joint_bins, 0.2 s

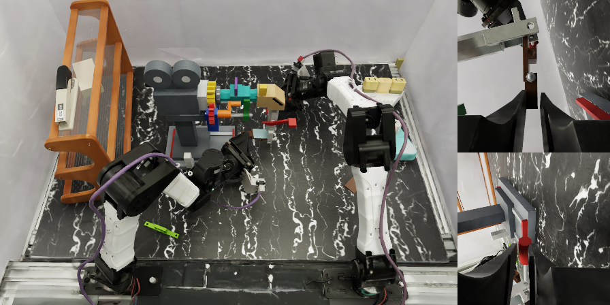R joints 7 143 118 -33 -57 31, 510 -94 78, 19 87 -46, 0 -47 -88, 13. L joints -43 115 40 66 2 101, 381 -14 91, 69 -70 -17, 1 25 -97, 13. Camera -172 -4 921, 52 4 -85, 2 -100 -4

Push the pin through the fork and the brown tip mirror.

128 128 128 128 128 128 0 124 129 126 133 120 125 0
